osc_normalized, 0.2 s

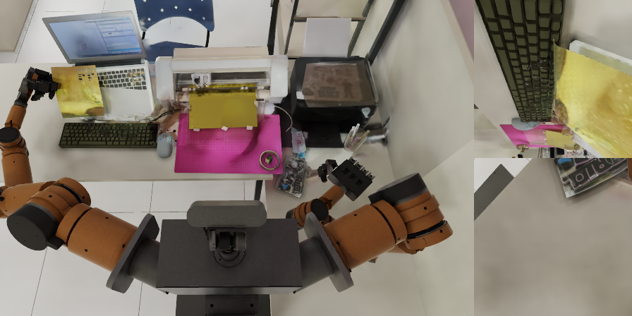R 281 -407 125, 5 35 -94, -7 94 34, 86, tips -96 -67 155, -129 -155 153, -105 -176 150, -37 -90 43, -19 -109 34. L 668 723 256, 12 -85 -50, 73 42 -53, 0, tips -101 88 133, -83 94 132, -44 79 106, -37 91 43, -18 109 35. Camera -223 -21 1391, 43 0 -90, -1 -100 -1

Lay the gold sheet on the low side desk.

[0.035, 0.024, 0.018, -0.002, -0.025, 0.014, -0.14, 0.000, 0.000, 0.000, 0.000, 0.000, 0.000, 0.000, 0.000, 0.000, 0.000, 0.000, 0.000, 0.000, 0.000, 0.000, 0.005, -0.041, 0.020, -0.009, -0.025, -0.040, 1.00, 0.000, 0.000, 0.000, 0.000, 0.000, 0.000, 0.000, 0.000, 0.000, 0.000, 0.000, 0.000, 0.000, 0.000, 0.000]
